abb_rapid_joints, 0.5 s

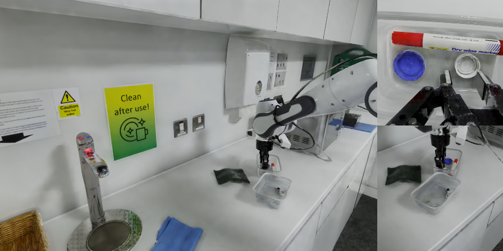R joints -16 27 2 -99 -2 124 -53, 629 -171 15, -5 -4 -100, -64 77 0, 38. Camera 143 647 523, 76 -58 -30, -61 -79 -1
MoveAbsJ [-15.9,27.1,1.6,-98.7,-2.4,123.6,-52.8], vmax, fine, tool0;
g_MoveTo 37.5;

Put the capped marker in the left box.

MoveAbsJ [-15.9,26.8,1.6,-99.0,-2.3,123.5,-52.8], vmax, fine, tool0;
g_MoveTo 36.8;
